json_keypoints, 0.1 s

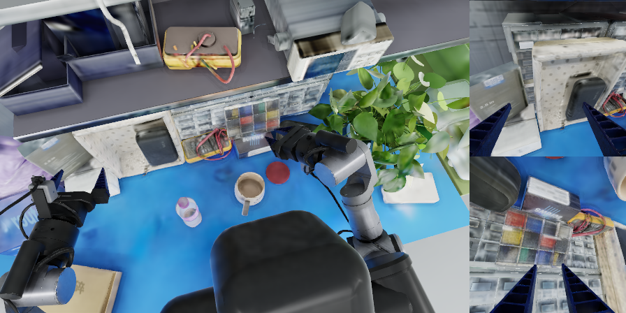R 468 -196 196, 65 28 -70, -45 89 -6, 37. L 438 331 316, 93 -23 -27, -23 -97 3, 103. Camera 88 27 1021, 38 -10 -92, -26 -97 0
{"right": {"points": [389.6, -230.4, 279.7, 480.8, -221.7, 197.2, 455.5, -171.1, 194.0]}, "left": {"points": [326.2, 359.0, 348.5, 424.2, 271.5, 317.8, 452.6, 391.5, 314.1]}}

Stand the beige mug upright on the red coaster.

{"right": {"points": [371.7, -220.3, 266.4, 455.7, -209.1, 176.8, 427.0, -159.9, 174.2]}}
